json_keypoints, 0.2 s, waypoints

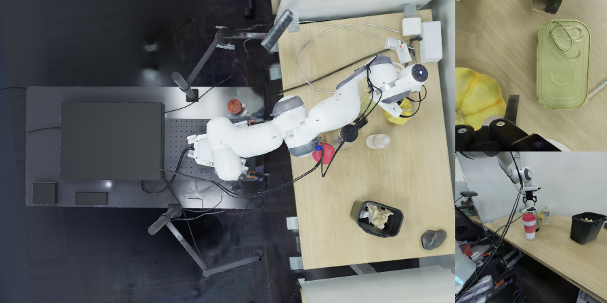R 662 227 167, -11 -14 -98, -79 61 0, 86. Camera 54 -12 1997, -2 0 -100, 100 1 -2
{"arm": {"points": [675.1, 243.6, 285.1, 704.0, 194.4, 166.9, 619.9, 259.2, 167.1]}}

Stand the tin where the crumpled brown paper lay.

{"arm": {"points": [670.3, 233.0, 230.2, 694.7, 187.1, 111.9, 619.4, 246.4, 112.1]}}
